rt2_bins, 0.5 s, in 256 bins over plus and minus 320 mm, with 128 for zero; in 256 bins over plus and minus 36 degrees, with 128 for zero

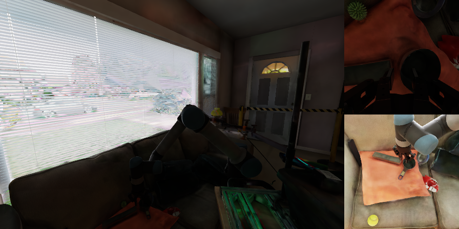R 425 508 200, 0 -3 -100, -47 -88 3, 30. Camera -258 950 905, 65 -74 -17, -75 -66 -1

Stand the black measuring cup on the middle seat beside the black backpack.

0 128 128 128 128 128 128 166
